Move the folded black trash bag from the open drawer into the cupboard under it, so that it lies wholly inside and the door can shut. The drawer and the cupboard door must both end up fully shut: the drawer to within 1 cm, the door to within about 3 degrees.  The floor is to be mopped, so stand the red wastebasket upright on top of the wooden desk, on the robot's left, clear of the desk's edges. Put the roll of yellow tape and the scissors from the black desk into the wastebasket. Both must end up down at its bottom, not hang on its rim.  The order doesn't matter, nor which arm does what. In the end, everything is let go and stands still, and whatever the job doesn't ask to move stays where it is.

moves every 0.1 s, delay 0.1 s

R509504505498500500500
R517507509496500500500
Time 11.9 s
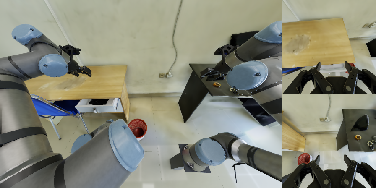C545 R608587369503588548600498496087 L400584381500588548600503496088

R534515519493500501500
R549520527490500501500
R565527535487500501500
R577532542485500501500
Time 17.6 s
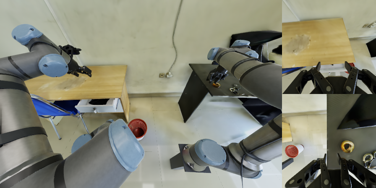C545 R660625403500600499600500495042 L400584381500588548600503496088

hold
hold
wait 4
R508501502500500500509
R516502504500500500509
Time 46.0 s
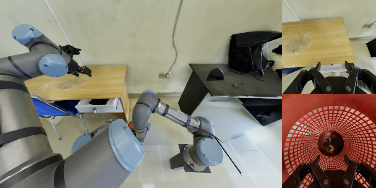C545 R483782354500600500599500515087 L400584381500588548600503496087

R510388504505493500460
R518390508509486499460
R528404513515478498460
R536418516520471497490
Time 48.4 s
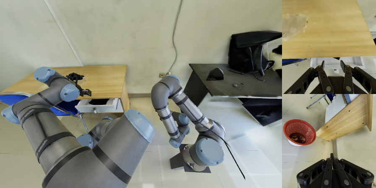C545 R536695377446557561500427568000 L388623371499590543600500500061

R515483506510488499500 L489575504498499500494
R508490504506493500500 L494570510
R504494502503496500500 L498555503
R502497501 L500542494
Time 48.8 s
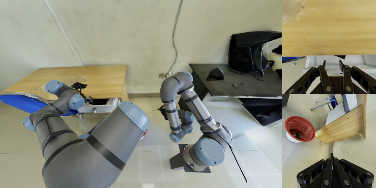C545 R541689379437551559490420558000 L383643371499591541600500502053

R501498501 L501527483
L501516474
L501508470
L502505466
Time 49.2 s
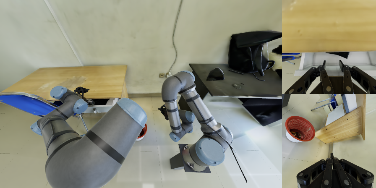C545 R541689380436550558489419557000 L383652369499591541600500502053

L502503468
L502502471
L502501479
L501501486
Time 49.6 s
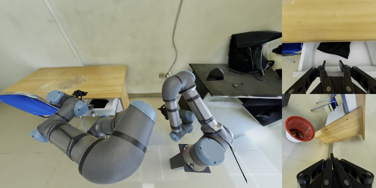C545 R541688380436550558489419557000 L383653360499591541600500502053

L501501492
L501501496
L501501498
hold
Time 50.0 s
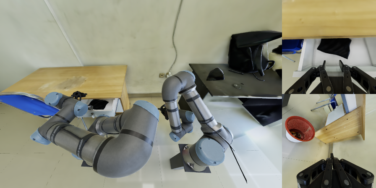C545 R541688380436550558489419557000 L384653358499591541600500502053

hold
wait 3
L500502509
L501505518501501499500
L502509528503506499491
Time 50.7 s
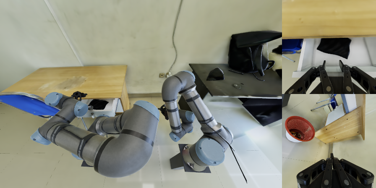C545 R541688380436550558489419557000 L384653358499591541600500502053

L503513536504511499491
L504516541506516499483
L505519543507519499483
L504519541508519499483
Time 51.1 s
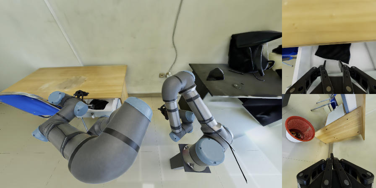C545 R541688380436550558489419557000 L384656364502590543600500496049

L504518539509517499487
L503515533511513499491
L502512528513508498495
L501508519511505498500
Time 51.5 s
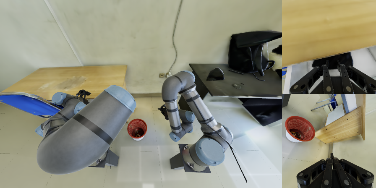C545 R541688380436550558489419557000 L385661375510587549598499480033

L500504512508502499500
L500502507504501499500
L500501504
L500500502
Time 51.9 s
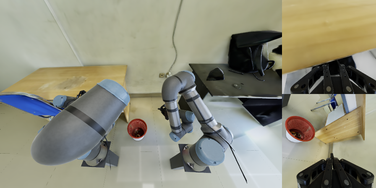C545 R541688380436550558489419557000 L386662378513583554597500477031

hold
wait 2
L500502501499500501500
L500506502497500501500
L500507502497500501500
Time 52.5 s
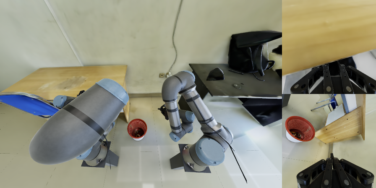C545 R541689380436550558489419557000 L386662379513583555597500477031

L500506501
L500505498496498501500
L500503495493497501500
L499503490489494502500
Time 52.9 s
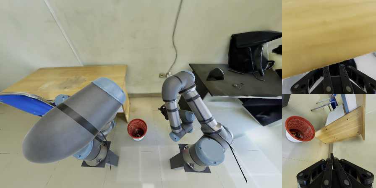C545 R541689380436550558489419557000 L386664379512584553597500477031

L499503486485491503500
L499503482482489503500
L499502480481488503500
L499502479480488502500
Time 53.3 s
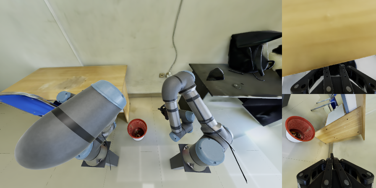C545 R541689380436550558489419557000 L385664377508589544599500483031

L499502478480487502500
L499503478480487501500
L499503477481487501500
L499503477481487501500
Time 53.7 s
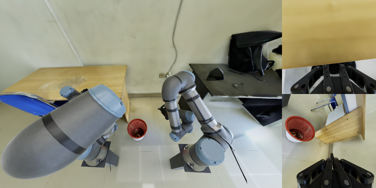C545 R541689380436550558489419557000 L385664373503595531600500492031

L499503477481487500500
L500502481485490500500
L500502486489493500500
L501501491494496500500
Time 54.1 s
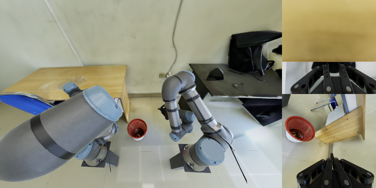C545 R541689380436550558489419557000 L385665367499599516600500504031

L501498494496498500500
L501494496
L500488498504500500500
L500483500509501500500
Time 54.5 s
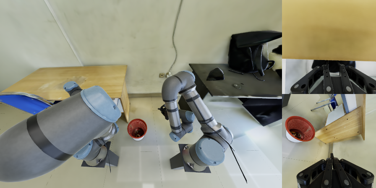C545 R541689380436550558489419557000 L385665366499599512600500506031

L500479502516501501500
L500477503519501501500
L500477503521501501500
L500478504521502501500
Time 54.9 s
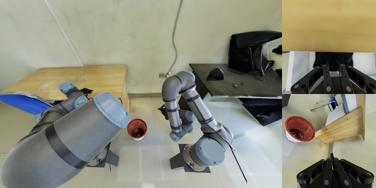C545 R541689380436550558489419557000 L385660366499597522600500506031

L500484502515501501500
L501490501510501501500
L501496501505500501500
L501500500
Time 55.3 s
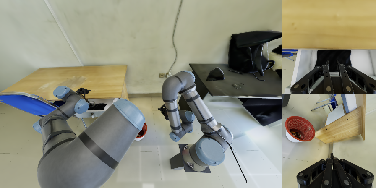C545 R541689380436550558489419557000 L385655367499593536600500504031

L500500500
hold
hold
hold
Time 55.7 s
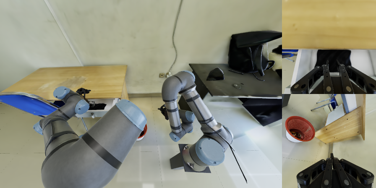C545 R541689380436550558489419557000 L385655367498593537600500505031

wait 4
L505505508501501500500
L509511517503502499500
L512514528510503500500
L513516537516504500500
L510513541524505500500
L507510541529505500500
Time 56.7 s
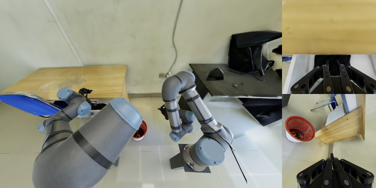C545 R541689380436550558489419557000 L387658373499590543600500503031

L504506540533505500500
L502503538534505500500
L502505531528504500500
L502506525520503500500
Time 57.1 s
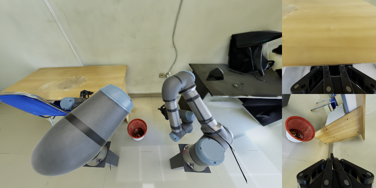C545 R541689380436550558489419557000 L388660382501578562600499499031

L502510516510502500500
L501514510502502500500
L498513500494500500500
L496510492487499500500
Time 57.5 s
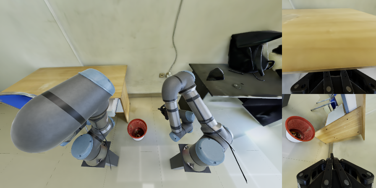C545 R541689380436550558489419557000 L388662387503568574600499497031

L493507485483497500500
L492504481480496500500
L492502479480496501500
L493501479481496501500
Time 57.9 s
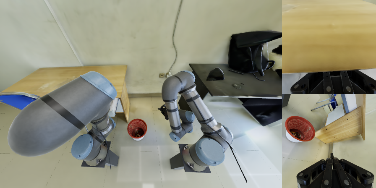C545 R541689380436550558489419557000 L387665385502575566600499498031

L495493486492498501500
L497485492502499501500
L505485491499499503505
L513487489493499505505
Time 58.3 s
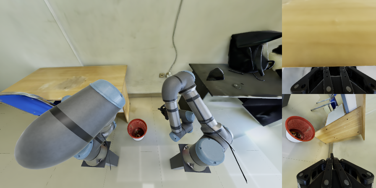C545 R541689380436550558489419557000 L385663381499582557600500501031

L522492483483498507510
L528495479476497509510
L531496477472497510513
L532496475469497511510
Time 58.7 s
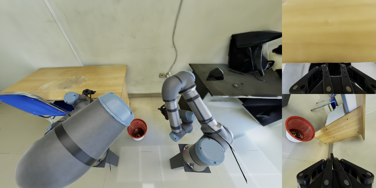C545 R541689380436550558489419557000 L390662377495588547600505503037

L533496475468497511513
L533497475468497511510
L528501478473497510510
L522506481477498508507
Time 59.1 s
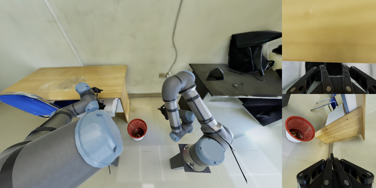C545 R541689380436550558489419557000 L398661371486596522599514503047

L513512485485499506505
L505516489491499504500
L494514493495500502500
L486510496
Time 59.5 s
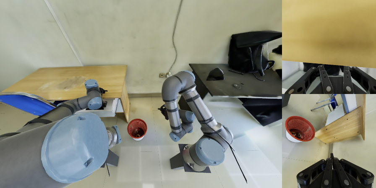C545 R541688380436550558489419557000 L402663367480598508598520502053

L480507497
L476504498
L475502499
L474501499
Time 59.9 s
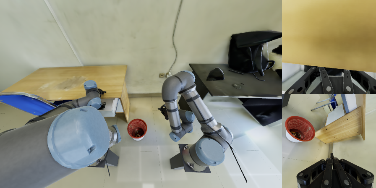C545 R541688380436550558489419557000 L397665366480598506598520502053

L476501499
L477501499
L484501499
L489501500
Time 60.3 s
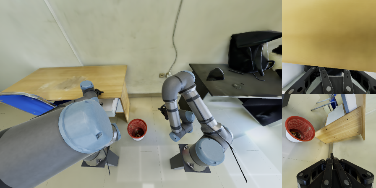C545 R541688380436550558489419557000 L391665366480598506598520502053

L494501500
L497501500
L499500500
L499500501
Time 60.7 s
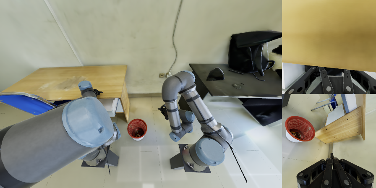C545 R541688380436550558489419557000 L390666366480598506598520502053

L500500501
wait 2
L499500501
L499497501
L499495501
L498490500500500499500
L498486500
L497481499500500498500
L496478499
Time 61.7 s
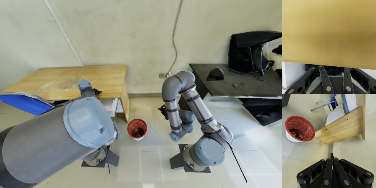C545 R541688380436550558489419557000 L389664366481598506598519502053

L495476499500500497500
L494475498
L493474498501500497500
L492474498
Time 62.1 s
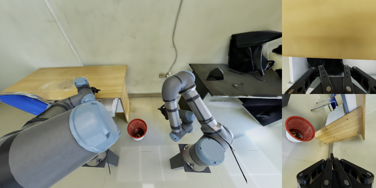C545 R541688380436550558489419557000 L389659365483598506599517501054

L491474498501500497500
L490475498
L489476497500500497500
L488476497
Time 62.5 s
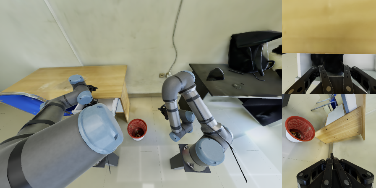C545 R541688380436550558489419557000 L387654365486599507599514501054

L487477497500499497500
L487477497500500497500
L486478497500500497500
L485479497
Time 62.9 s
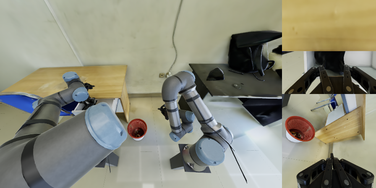C545 R541688380436550558489419557000 L385648364488599507599512502053

L483480497500500497500
L483481497
L481481498500500497500
L481482498
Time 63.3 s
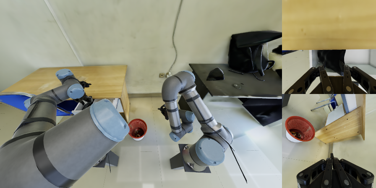C545 R541688380436550558489419557000 L381643364491599507600509501054

L480483498499500497500
L480484498499500497500
L479486498499499497500
L479487499500499497500
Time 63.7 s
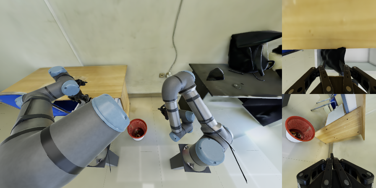C545 R541688380436550558489419557000 L376639364494600507600506501054

L484490499
L485492499500500498500
L486493499500500498500
L486494499
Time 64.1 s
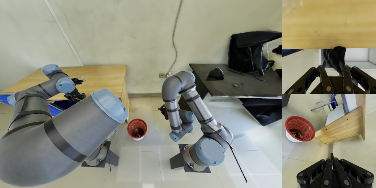C545 R541688380436550558489419557000 L372636364496600507600504502054

L486495499499500498500
L487495499
L488496499499500498500
L489496499
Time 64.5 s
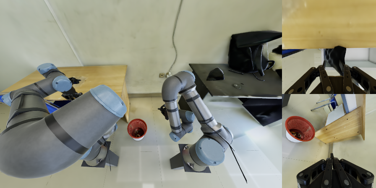C545 R541688380436550558489419557000 L369634363497600507600503502054

L492498499
L492498500500500498500
L493498500
L493499500
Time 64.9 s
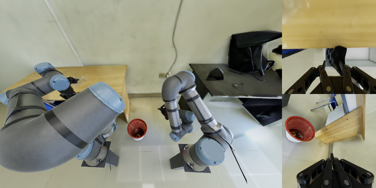C545 R541688380436550558489419557000 L367633363498600507600502502054

L493499500
L495496500
L497494500
L498489500
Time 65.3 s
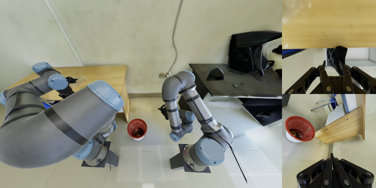C545 R541688380436550558489419557000 L365633363499600507600501502054

L499485500
L500487500
L500490500
L499494500
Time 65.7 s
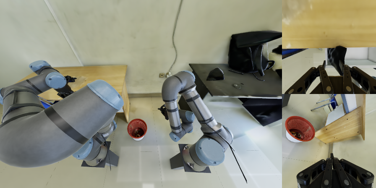C545 R541688380436550558489419557000 L365630363499600507600501502053

L499497500
L500500500
L500500500
hold
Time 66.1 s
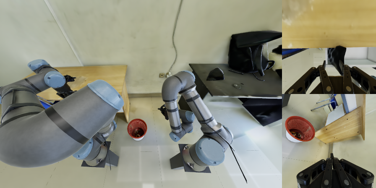C545 R541688380436550558489419557000 L364629363499600507600501502053

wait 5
L507499501500500508500
L513498502500500516500
L522498502500500526500
L529498503500499533500
L535504503500499535511
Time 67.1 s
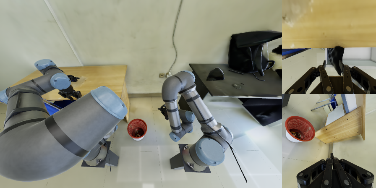C545 R541688380436550558489419557000 L366629363491599506600509501053

L538510503500499535511
L530518502500500528514
L521524501500500522514
L508529501501500514508
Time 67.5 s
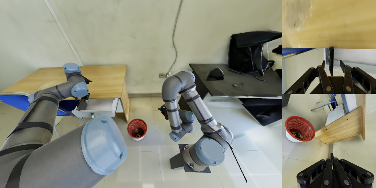C545 R541688380436550558489419557000 L375631364463593505593537502058

L497532500501500508500
L492530500500500504500
L489527499
L491519499500500501460
